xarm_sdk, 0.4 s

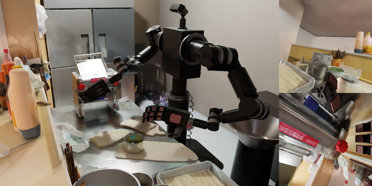R 652 -170 254, 13 -38 -92, 90 -34 27, 91, tips -30 88 165, 10 185 207, 6 212 184, 7 231 154. L 345 486 207, 76 1 -65, -65 0 -76, 122, tips -34 -91 164, 69 -223 214, 65 -250 188, 61 -267 155. Camera 948 1676 922, -32 -88 -34, -94 34 0
right.set_servo_cartesian([652.1, -169.7, 254.1, 163.4, 17.2, 64.3])
right.set_gripper_position(664)
right.move_thumb(-29.8, 87.9, 165.5)
right.move_index(9.8, 184.7, 206.6)
right.move_middle(6.4, 211.9, 184.0)
right.move_ring(7.3, 231.4, 154.3)
left.set_servo_cartesian([345.3, 486.1, 207.4, -130.6, 0.6, -89.7])
left.set_gripper_position(850)
left.move_thumb(-34.3, -91.0, 164.2)
left.move_index(68.7, -222.9, 214.0)
left.move_middle(64.9, -249.9, 188.5)
left.move_ring(61.0, -266.7, 155.0)

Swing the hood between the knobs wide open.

right.set_servo_cartesian([618.6, -170.4, 216.0, 158.7, 9.7, 62.7])
right.set_gripper_position(662)
right.move_thumb(-30.1, 88.0, 165.2)
right.move_index(9.4, 184.5, 206.4)
right.move_middle(6.2, 211.8, 183.9)
right.move_ring(7.6, 231.7, 154.5)
left.move_thumb(-34.3, -91.1, 164.0)
left.move_index(68.6, -222.9, 214.0)
left.move_middle(65.1, -249.9, 188.5)
left.move_ring(60.7, -266.7, 155.0)
